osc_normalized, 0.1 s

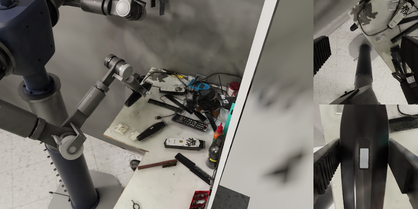R 427 144 99, 17 45 -88, 93 -37 0, 49. L 459 387 404, -1 -1 -100, 67 -74 0, 75. Camera 732 -804 1057, -16 67 -72, 97 23 0

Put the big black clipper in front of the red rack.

[0.159, -0.181, -0.012, 0.000, 0.024, -0.163, -0.04, 0.000, 0.000, 0.000, 0.000, 0.000, 0.000, -1.00]
